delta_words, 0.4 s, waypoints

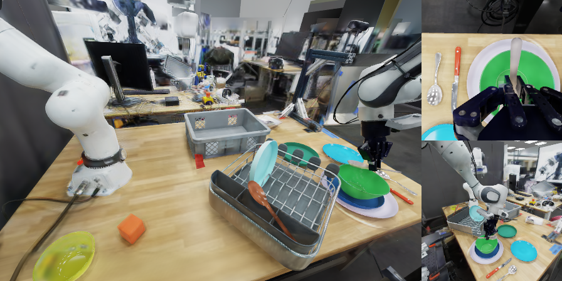R 598 395 453, 16 89 -42, -96 3 -29, 14. Camera 527, 1 55 84, 100 -3 0

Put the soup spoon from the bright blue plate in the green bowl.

R left 5 down 34 near 35 tipnear 2 ccw 4 tipleft 1 close 14
